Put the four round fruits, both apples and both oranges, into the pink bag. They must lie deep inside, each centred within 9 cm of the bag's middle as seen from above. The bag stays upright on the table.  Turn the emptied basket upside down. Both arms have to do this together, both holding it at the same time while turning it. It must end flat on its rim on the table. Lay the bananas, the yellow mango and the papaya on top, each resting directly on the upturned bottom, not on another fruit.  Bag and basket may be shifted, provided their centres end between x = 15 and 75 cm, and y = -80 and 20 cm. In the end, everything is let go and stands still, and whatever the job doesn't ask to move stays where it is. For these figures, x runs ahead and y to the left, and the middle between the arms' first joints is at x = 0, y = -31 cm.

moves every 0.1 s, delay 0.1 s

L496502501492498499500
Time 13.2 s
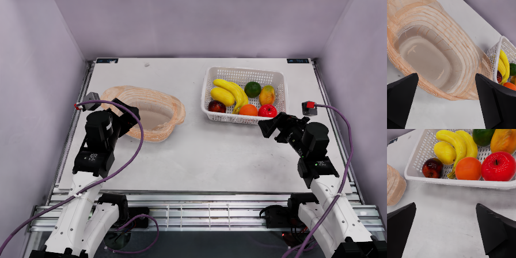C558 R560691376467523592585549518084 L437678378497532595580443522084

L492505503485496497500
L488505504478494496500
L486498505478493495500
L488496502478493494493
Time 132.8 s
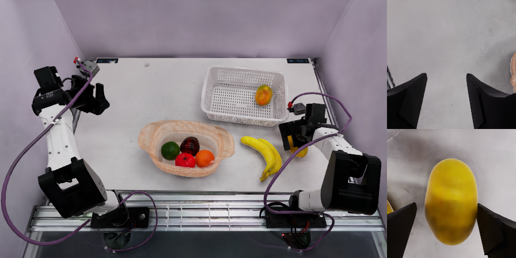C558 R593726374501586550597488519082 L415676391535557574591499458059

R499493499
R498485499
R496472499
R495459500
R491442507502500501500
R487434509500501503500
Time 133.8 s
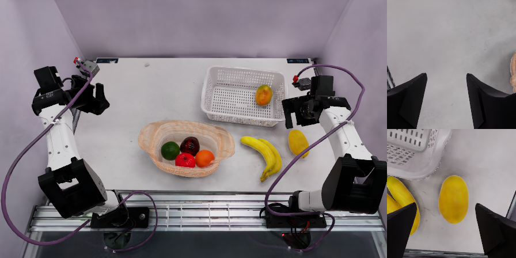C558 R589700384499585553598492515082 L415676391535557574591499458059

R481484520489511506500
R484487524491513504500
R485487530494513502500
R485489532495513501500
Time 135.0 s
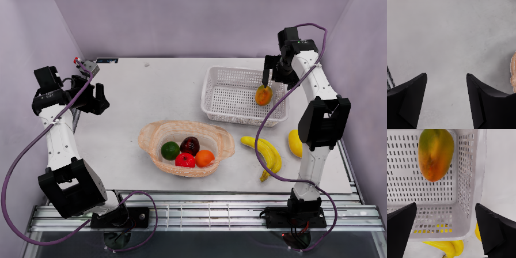C558 R575695422509590542598499482082 L415676391535557574591499458059

R491506525502511498500
R493503519502509498500
R495504513503506498500
R497506506502505498500
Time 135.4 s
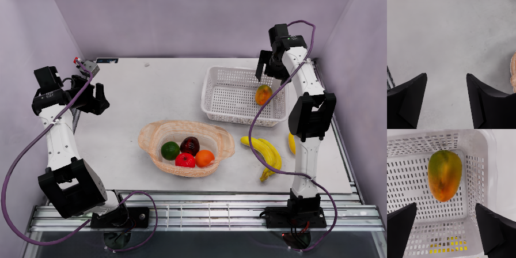C558 R572699431513589543596499473082 L415676391535557574591499458059

R497508503502503499500
R497507505503502499500
R496504506504501499500
R496500507505501499500
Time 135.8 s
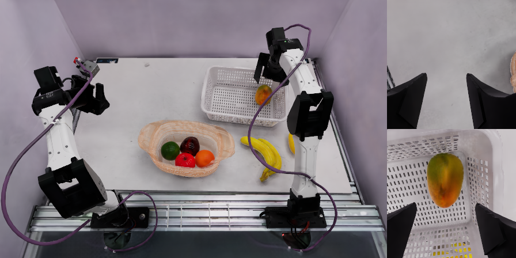C558 R572704432515590542595498470082 L415676391535557574591499458059

R496499507505501499500
R496498506504501498500
R496497505504501498500
R497495504504500498500
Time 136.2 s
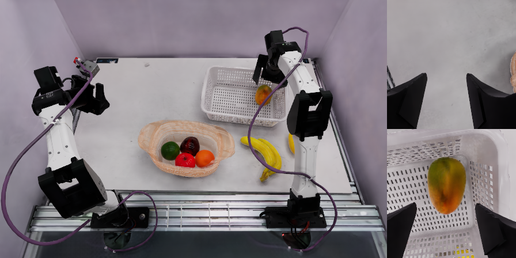C558 R571707434515589543595499469082 L415676391535557574591499458059

R497495502503500499500
R498494501
R498491501
R498490500
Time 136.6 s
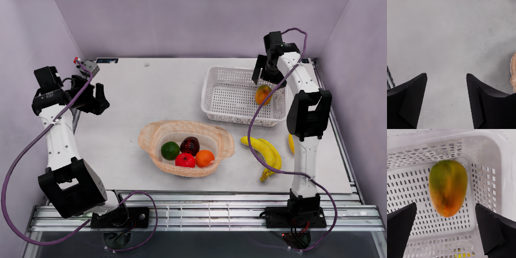C558 R571708434515588544595499468082 L415676391535557574591499458059

R498491500
R498491499
R498491499
R499491499
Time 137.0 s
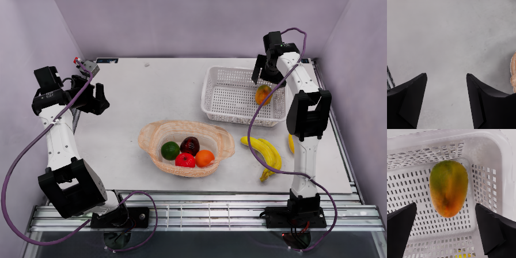C558 R571708434516588544595499468082 L415676391535557574591499458059

R500491499
R501492500
R501493500
R501496500
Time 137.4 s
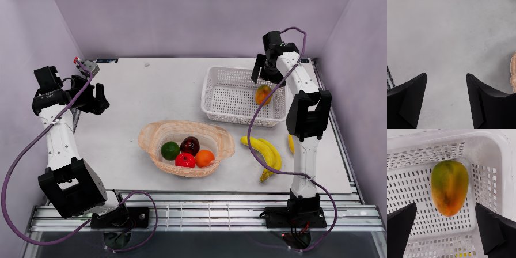C558 R570706434516588545595499469082 L415676391535557574591499458059

hold
hold
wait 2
R502514500
R504527501499502500500
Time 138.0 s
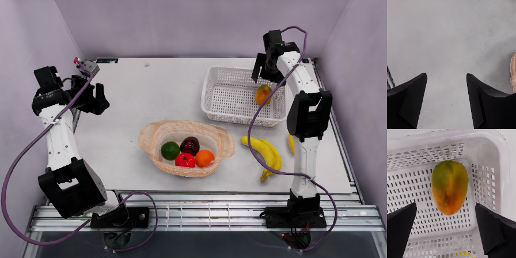C558 R570706434516587546595499469082 L415676391535557574591499458059

R504536501
R504536504
R503530507
R502526508503501500500
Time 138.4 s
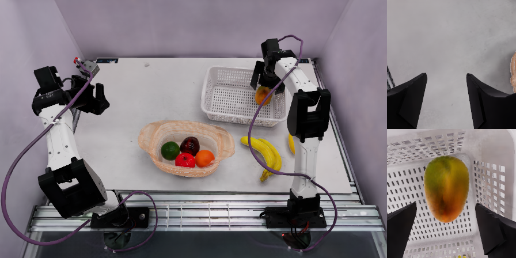C558 R571716432517589543595498468082 L415676391535557574591499458059

R502516509504501500500
R502515508503501500500
R502515507
R502514505
